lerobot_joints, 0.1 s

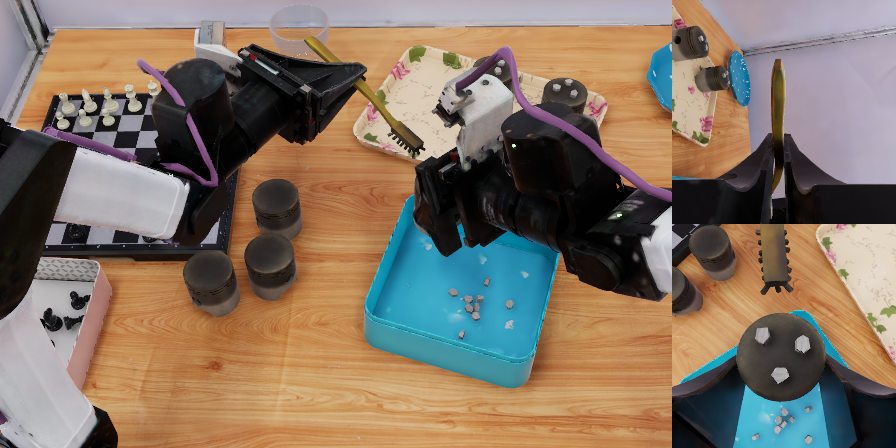R joints 44 76 39 11 4 2, 289 -40 137, 69 58 -43, 64 -77 1, 56. L joints -23 93 39 55 12 -81, 396 61 215, 82 -58 2, -10 -12 99, 7. Camera -245 9 765, 62 8 -78, 6 -100 -5
{"right_j1.pos": 44.3, "right_j2.pos": 75.9, "right_j3.pos": 38.9, "right_j4.pos": 11.5, "right_j5.pos": 3.8, "right_j6.pos": 1.6, "right_grip.pos": 65, "left_j1.pos": -22.7, "left_j2.pos": 93.1, "left_j3.pos": 39.1, "left_j4.pos": 55.2, "left_j5.pos": 12.5, "left_j6.pos": -80.7, "left_grip.pos": 8}

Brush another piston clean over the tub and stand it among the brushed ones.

{"right_j1.pos": 43.7, "right_j2.pos": 76.0, "right_j3.pos": 38.9, "right_j4.pos": 11.4, "right_j5.pos": 4.1, "right_j6.pos": 1.8, "right_grip.pos": 46, "left_j1.pos": -23.3, "left_j2.pos": 93.7, "left_j3.pos": 38.9, "left_j4.pos": 56.0, "left_j5.pos": 12.6, "left_j6.pos": -80.7, "left_grip.pos": 0}
